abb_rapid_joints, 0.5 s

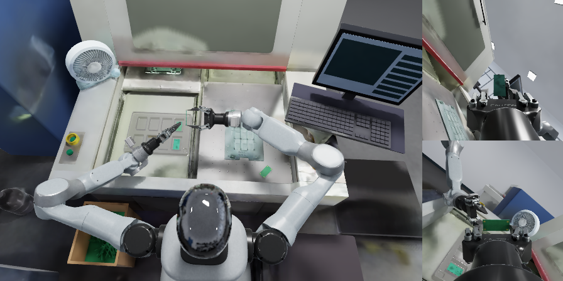R joints -137 -51 97 87 59 30 -27, 538 107 317, 10 98 -16, 78 2 62, 66. L joints 142 19 -79 -104 -141 -12 55, 513 146 298, 55 -77 31, -61 -12 79, 50. Camera -104 -18 1301, 47 1 -88, 4 -100 1
T_ROB_R: MoveAbsJ [-136.9,-51.3,97.3,87.4,59.0,29.6,-26.6], vmax, fine, tool0;
T_ROB_R: g_MoveTo 66.5;
T_ROB_L: MoveAbsJ [142.3,18.6,-79.1,-104.4,-141.4,-11.8,54.9], vmax, fine, tool0;
T_ROB_L: g_MoveTo 49.9;

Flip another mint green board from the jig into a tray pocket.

T_ROB_R: MoveAbsJ [-137.7,-51.1,98.7,87.3,58.3,28.8,-27.2], vmax, fine, tool0;
T_ROB_R: g_MoveTo 24.9;
T_ROB_L: MoveAbsJ [142.2,19.4,-79.4,-104.4,-141.9,-12.1,54.4], vmax, fine, tool0;
T_ROB_L: g_MoveTo 51.3;
